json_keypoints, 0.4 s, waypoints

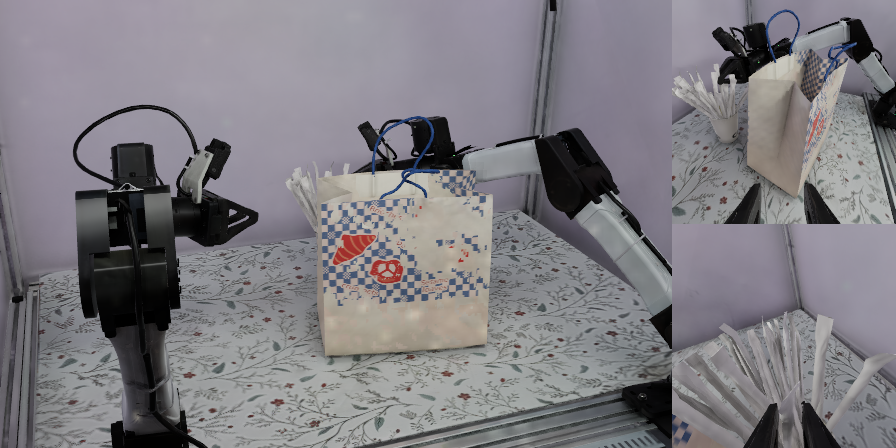R 555 -33 197, 25 96 -16, 94 -28 -21, 15. L 293 218 271, 29 -93 -21, -95 -31 8, 28. Camera -772 430 721, 87 -29 -40, -32 -95 0
{"right": {"points": [524.9, -147.6, 215.7, 538.1, -28.0, 200.4, 571.1, -37.7, 193.1]}, "left": {"points": [257.7, 330.2, 296.6, 269.9, 210.8, 273.1, 315.2, 225.8, 269.2]}}

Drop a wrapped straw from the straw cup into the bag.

{"right": {"points": [524.0, -147.4, 216.6, 543.3, -29.4, 200.7, 564.7, -35.8, 195.9]}, "left": {"points": [257.2, 330.3, 296.5, 270.2, 211.0, 272.8, 315.1, 226.1, 269.3]}}
